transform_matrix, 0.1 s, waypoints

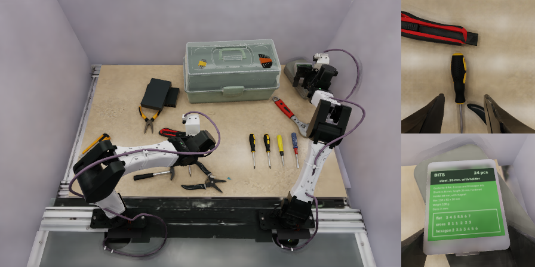R 639 -498 67, 92 -9 -39, -9 -100 0, 92. L 263 50 85, 71 4 -70, 6 -100 0, 49. Camera -159 14 975, 48 -1 -88, 0 -100 1
right matrix: 0.392 -0.094 0.915 0.639 -0.040 -0.996 -0.086 -0.498 0.919 -0.003 -0.394 0.067; gripper: 0.092
left matrix: 0.698 0.058 0.714 0.263 0.041 -0.998 0.042 0.050 0.715 0.000 -0.699 0.085; gripper: 0.049

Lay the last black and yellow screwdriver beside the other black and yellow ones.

right matrix: 0.386 -0.078 0.919 0.579 -0.031 -0.997 -0.071 -0.488 0.922 -0.001 -0.387 0.117
left matrix: 0.670 0.101 0.735 0.265 0.070 -0.995 0.073 0.058 0.739 0.002 -0.674 0.087; gripper: 0.048
